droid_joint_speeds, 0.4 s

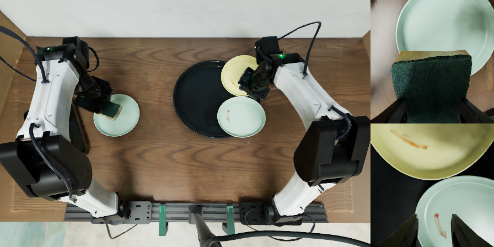R joints 6 112 89 -52 -6 39, 426 -184 115, 22 11 -97, -50 -84 -21, 29. L joints 10 106 93 -79 1 -57, 336 310 167, -2 -1 -100, 92 -39 -1, 42. Camera 63 36 787, 32 0 -95, 1 -100 0

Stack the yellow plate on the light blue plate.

[-0.27, 0.07, 0.13, -0.05, -0.03, -0.22, 0.68, 0.00, 0.00, 0.00, 0.00, 0.00, 0.00, 0.66]
